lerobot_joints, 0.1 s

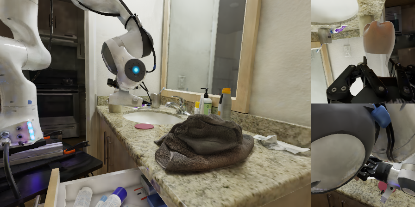R joints -70 9 8 -139 60 87 -146, 360 -179 176, 56 80 -20, -80 59 12, 49. Camera -217 -819 216, 80 58 -14, 59 -80 4
{"j1.pos": -70.2, "j2.pos": 9.3, "j3.pos": 7.7, "j4.pos": -139.0, "j5.pos": 59.7, "j6.pos": 86.6, "j7.pos": -146.1, "grip.pos": 55}

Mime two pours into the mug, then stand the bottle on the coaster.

{"j1.pos": -71.8, "j2.pos": 13.4, "j3.pos": 5.8, "j4.pos": -136.4, "j5.pos": 62.9, "j6.pos": 88.5, "j7.pos": -149.0, "grip.pos": 11}
